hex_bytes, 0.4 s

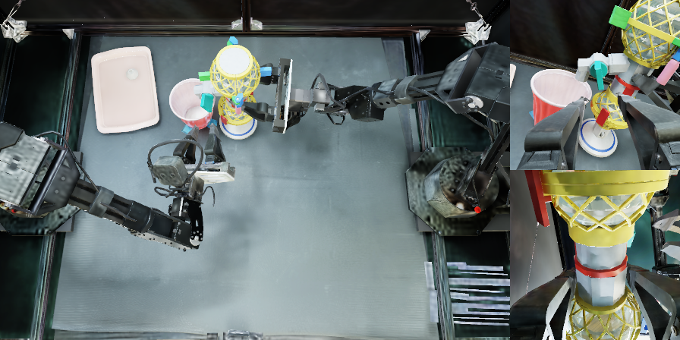R -31 759 384, -99 -1 10, -10 0 -99, 46. L -94 774 301, 10 2 99, 91 -40 -8, 28. Camera 934, 1 96 27, 100 -1 0

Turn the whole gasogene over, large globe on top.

8317F7806800800800FFF8008008008008008008A9
